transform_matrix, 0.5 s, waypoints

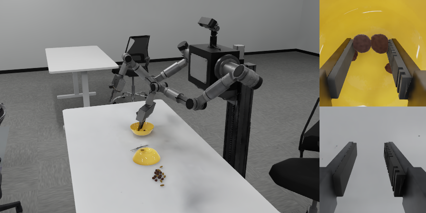R 547 -388 153, 42 0 -91, -1 -100 0, 24. L 417 -136 34, 22 -28 -94, -69 -72 6, 28. Camera 940 1680 869, -32 -88 -34, -94 34 0
right matrix: 0.908 -0.005 0.420 0.547 -0.004 -1.000 -0.004 -0.388 0.420 0.001 -0.908 0.153; gripper: 0.024
left matrix: 0.693 -0.687 0.218 0.417 -0.631 -0.724 -0.278 -0.136 0.349 0.055 -0.935 0.034; gripper: 0.028

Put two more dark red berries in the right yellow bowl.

right matrix: 0.908 -0.006 0.420 0.547 -0.005 -1.000 -0.004 -0.388 0.420 0.001 -0.908 0.153; gripper: 0.025
left matrix: 0.690 -0.688 0.223 0.419 -0.631 -0.723 -0.281 -0.137 0.355 0.053 -0.933 0.036; gripper: 0.043
